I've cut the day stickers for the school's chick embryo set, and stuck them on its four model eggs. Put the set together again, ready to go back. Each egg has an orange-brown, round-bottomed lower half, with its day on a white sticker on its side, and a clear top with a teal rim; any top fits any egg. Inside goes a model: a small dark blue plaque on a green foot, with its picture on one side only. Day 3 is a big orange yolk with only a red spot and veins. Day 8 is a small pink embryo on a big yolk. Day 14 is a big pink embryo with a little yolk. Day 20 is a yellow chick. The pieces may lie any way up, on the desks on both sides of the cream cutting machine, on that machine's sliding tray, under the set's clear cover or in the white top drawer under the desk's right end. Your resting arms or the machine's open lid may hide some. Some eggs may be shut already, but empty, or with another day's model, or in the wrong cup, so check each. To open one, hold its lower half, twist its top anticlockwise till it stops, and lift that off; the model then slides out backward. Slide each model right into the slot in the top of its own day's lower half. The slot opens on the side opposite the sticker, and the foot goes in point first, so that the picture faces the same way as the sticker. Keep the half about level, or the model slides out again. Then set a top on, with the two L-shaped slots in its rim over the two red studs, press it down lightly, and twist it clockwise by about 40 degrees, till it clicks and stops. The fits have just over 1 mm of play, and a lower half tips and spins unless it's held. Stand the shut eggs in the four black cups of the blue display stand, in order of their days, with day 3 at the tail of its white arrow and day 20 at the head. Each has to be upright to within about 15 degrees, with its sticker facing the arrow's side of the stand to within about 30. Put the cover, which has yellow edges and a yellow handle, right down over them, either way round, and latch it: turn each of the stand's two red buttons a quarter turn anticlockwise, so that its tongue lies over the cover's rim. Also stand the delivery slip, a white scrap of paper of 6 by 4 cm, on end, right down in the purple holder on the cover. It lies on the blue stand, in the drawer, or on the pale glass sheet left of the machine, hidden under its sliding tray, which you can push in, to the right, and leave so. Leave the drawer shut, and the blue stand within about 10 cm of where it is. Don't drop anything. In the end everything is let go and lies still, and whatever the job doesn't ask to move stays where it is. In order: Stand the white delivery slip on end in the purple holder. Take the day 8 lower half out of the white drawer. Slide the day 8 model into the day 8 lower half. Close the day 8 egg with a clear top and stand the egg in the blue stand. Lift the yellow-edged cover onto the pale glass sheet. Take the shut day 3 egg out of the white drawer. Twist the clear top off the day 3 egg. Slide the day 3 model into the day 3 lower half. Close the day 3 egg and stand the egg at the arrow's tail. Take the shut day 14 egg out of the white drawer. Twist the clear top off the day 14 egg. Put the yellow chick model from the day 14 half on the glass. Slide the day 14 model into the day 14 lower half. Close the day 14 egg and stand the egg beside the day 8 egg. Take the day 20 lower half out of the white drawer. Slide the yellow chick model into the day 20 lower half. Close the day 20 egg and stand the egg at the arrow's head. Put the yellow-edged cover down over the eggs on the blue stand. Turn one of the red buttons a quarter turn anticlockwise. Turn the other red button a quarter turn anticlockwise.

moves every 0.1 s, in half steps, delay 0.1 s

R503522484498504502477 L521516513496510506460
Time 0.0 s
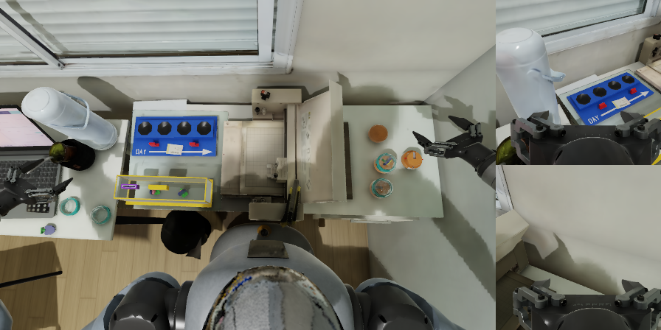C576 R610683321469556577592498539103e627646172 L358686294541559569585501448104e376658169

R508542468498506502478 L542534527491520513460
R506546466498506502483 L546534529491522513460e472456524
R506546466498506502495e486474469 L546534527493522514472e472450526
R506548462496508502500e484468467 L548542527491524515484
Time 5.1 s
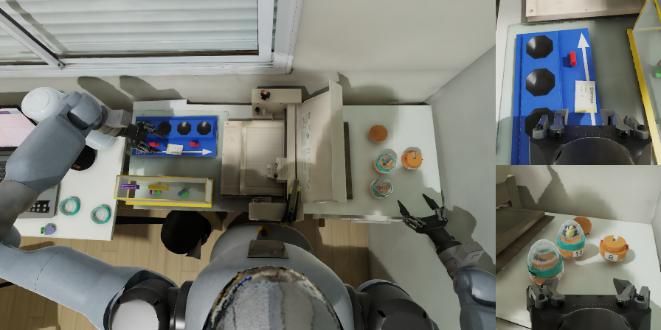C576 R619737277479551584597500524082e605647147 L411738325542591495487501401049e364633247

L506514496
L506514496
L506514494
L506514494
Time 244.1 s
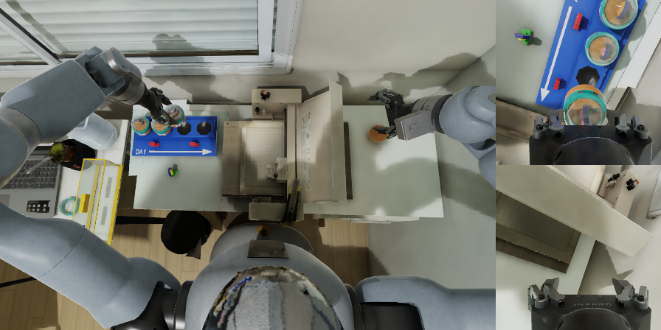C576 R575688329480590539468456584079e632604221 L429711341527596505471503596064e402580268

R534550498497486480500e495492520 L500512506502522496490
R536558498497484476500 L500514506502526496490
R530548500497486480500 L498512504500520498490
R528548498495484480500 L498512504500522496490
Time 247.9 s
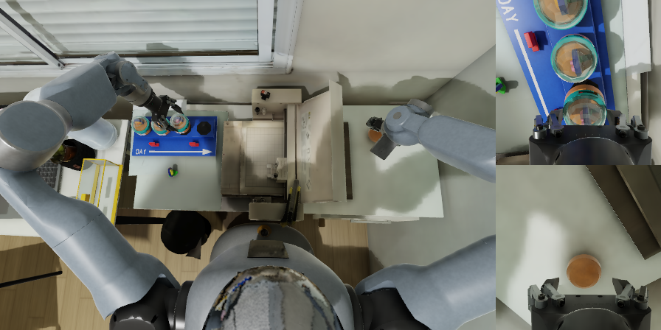C576 R600733331521594527421500562079e618598257 L427732342533594490524501597064e399601281

L502510502
L504510502
L500512502
L500512502
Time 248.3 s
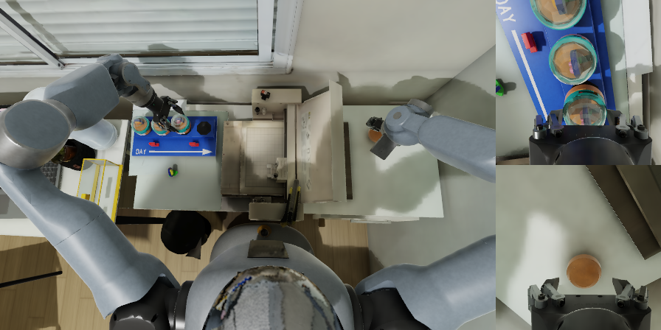C576 R600733331521594527421500562079e618598257 L428734342533594490524502597064e400602283

L502512502
L504510502
L504510500e494510500
L502510502e492510500
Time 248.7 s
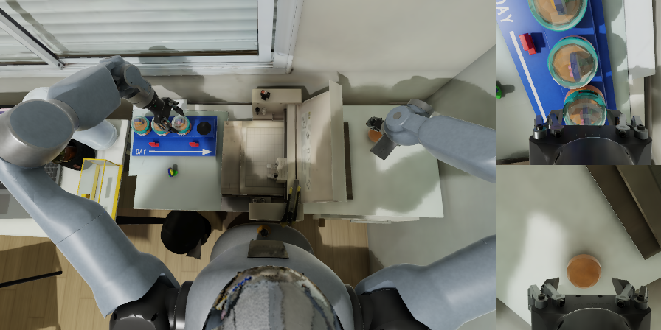C576 R600733331521594527421500562079e618598257 L428736342532594490524502597064e400603283

L502510502
L500506500
L500500500
hold
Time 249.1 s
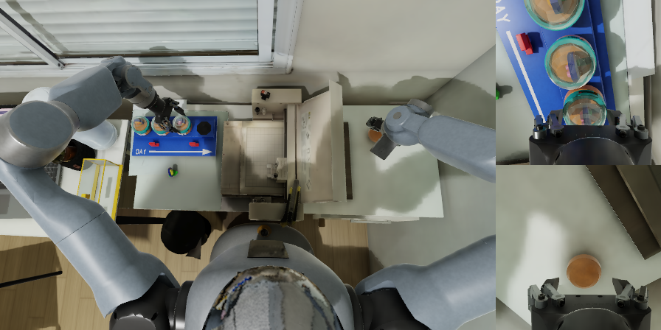C576 R600733331521594527421500562079e618598257 L428737342533594490525502597064e399605283

L500498500
hold
R506522506500498500500
R511540511500496500500
R514536505
R512528505
R507526508
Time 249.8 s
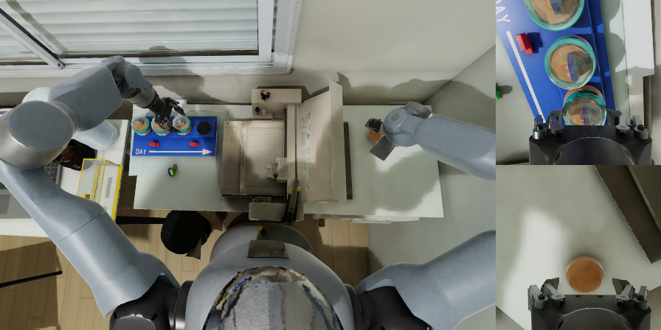C576 R602739333520594528420500560079e617601260 L428737342532594490525502597064e399604283

R508526506
R506514504
R506512504
R504514504
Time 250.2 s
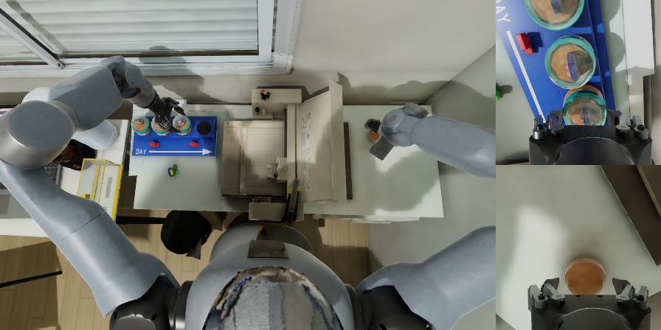C576 R603743334521594528420500560079e616603263 L428736342533594490525502597064e399604283

R506516504
R506514504
R506514504
R504514504
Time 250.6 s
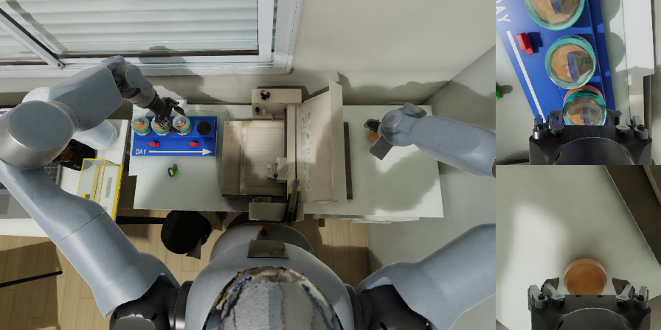C576 R603746335521594528420500560079e616605264 L428737342532594490525502597064e399604283

R504508502
hold
hold
hold
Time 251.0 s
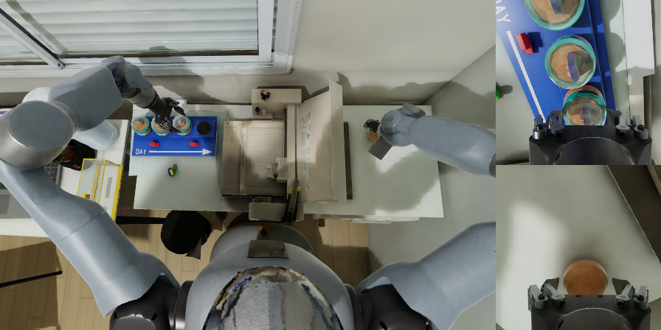C576 R603747335521594528420500560079e616606265 L428737342532594490525502597064e399604283

R502500500500500500460
R500500500500500500460
R500500500500500500460
R500500498500500500460
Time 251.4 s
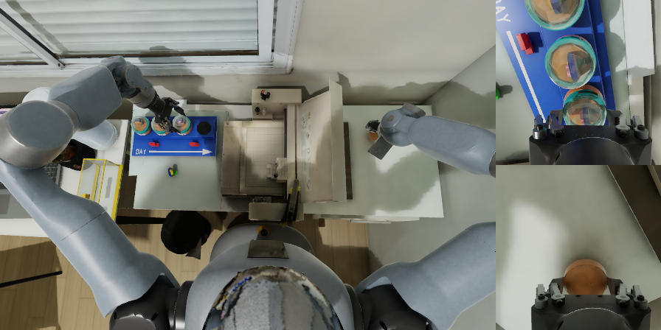C576 R604747335521594528420500560064e616606265 L428737342532594490525502597064e399604283

R500500498500500500460
R500500500500500500460
hold
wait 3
L500500500500500500514
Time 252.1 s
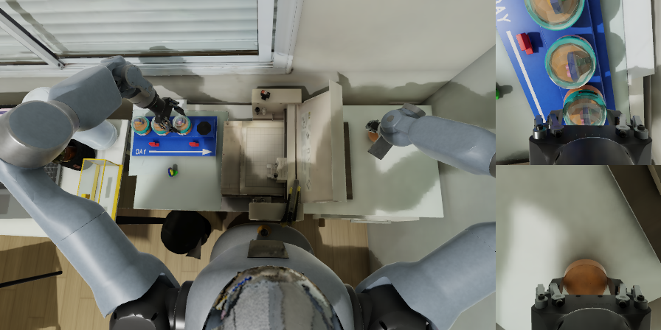C576 R604747335521594528420500560064e616606265 L428737342532594490525502597064e399604283

L500500500500500500509
L500500500500500500507
hold
hold
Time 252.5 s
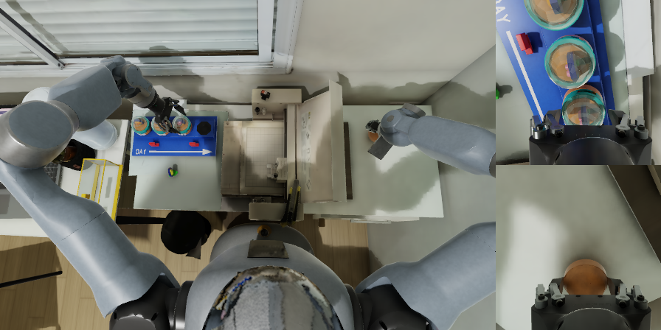C576 R604747335521594528420500560064e616606265 L428736343532594490525502597072e399604283

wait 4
L490474501
L480444503
L468414494506496494500
L461406478513492489500
L457420443513490487500
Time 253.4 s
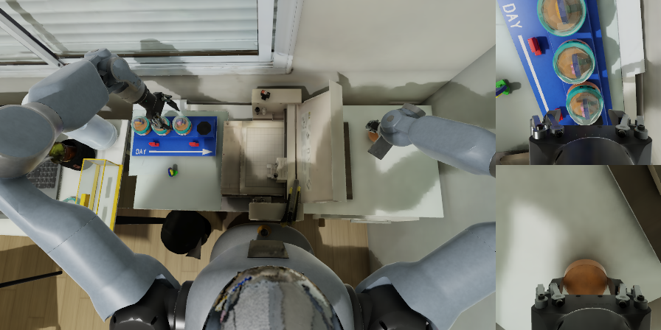C576 R604747335521594528420500560064e616606265 L423724342534594493523499597072e395598276

L463436420511490487500
L469454418505490486500
L472466430503490488500
L472472438503490490500
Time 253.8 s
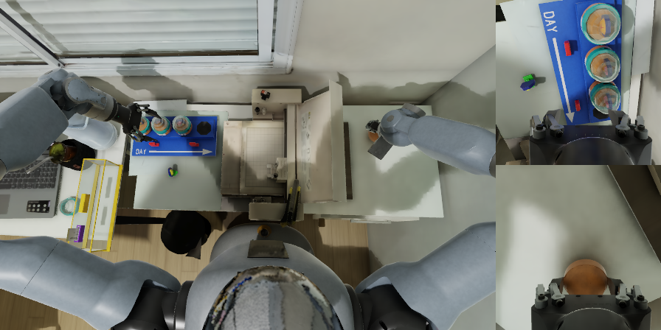C576 R604747335521594528420500560064e616606265 L415713328543590502515491598072e381591254

L484482461502494494500
L486500459498492494500
L479510445498488492500
L470520430497486490500e462526426
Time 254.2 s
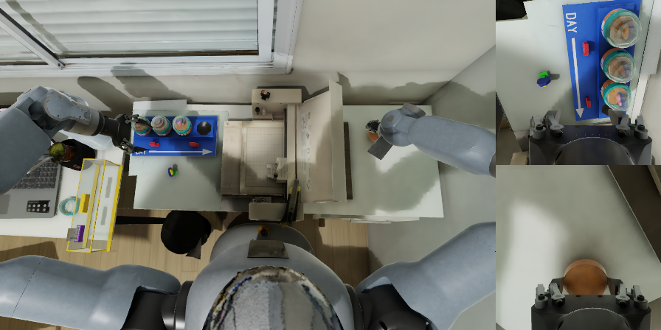C576 R604747335521594528420500560064e616606265 L410710319547588506508489599072e374592241

L484530439495486490500
L489542445495484490500
L491548445493484490500
L496530466494490494500
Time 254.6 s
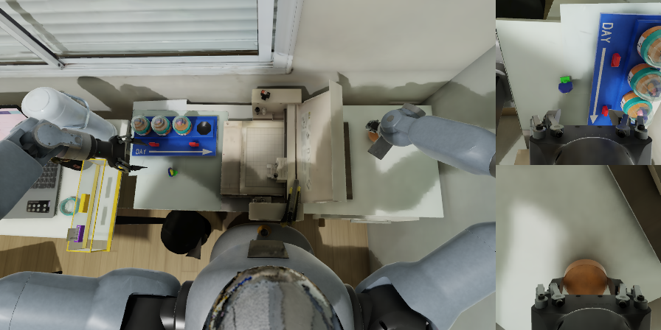C576 R604747335521594528420500560064e616606265 L406718307552585508497493600072e369596231

L505532480496490494500
L509538485496488492500
L508548474493488492500
L505538480492490494500
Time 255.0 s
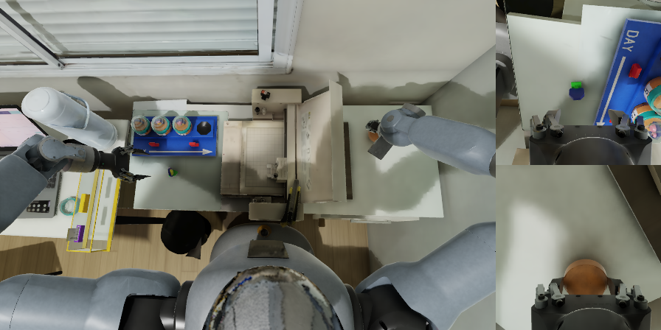C576 R604747335521594528420500560064e616606265 L407725302555583509489496599072e367600229

L503526488496494496500
L504522496
L506520500
L508516502
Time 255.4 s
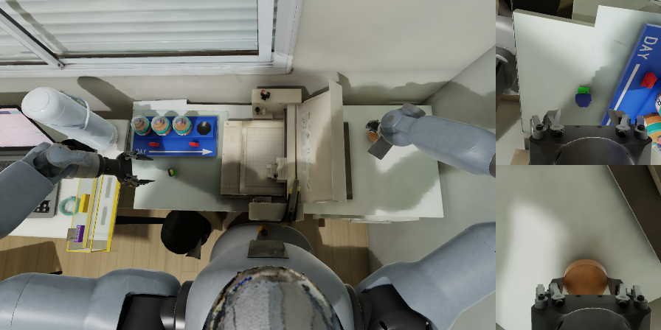C576 R604747335521594528420500560064e616606265 L408731300557582509485499599072e365604229

L506512504
L504512502
L504512502
L504512502
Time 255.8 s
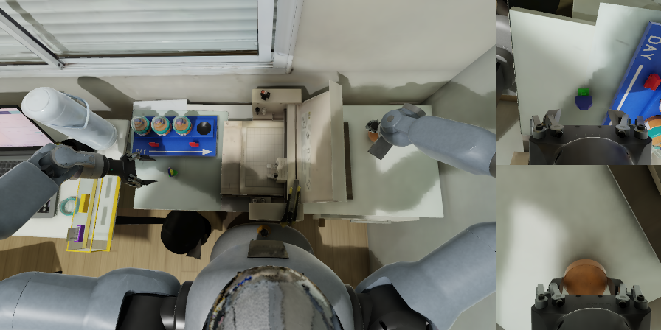C576 R604747335521594528420500560064e616606265 L409733300557582509485499599072e364607229

L504510504e500504508
L502506504e502500508
hold
L500498504
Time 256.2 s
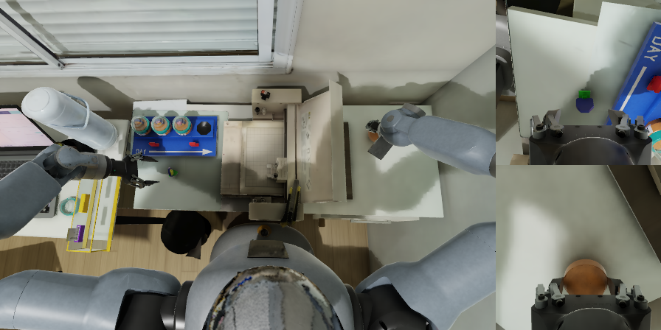C576 R604747335521594528420500560064e616606265 L410735300557582509485500599072e364608230

L500498504
hold
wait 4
L508516500498500496477
L516530501498500492477
